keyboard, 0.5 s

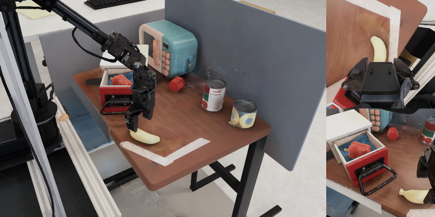R -54 445 564, 0 100 -1, -53 -1 -85, 55. Camera 510, 0 59 81, 100 -1 0

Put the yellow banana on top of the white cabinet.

> d1 f26 w1
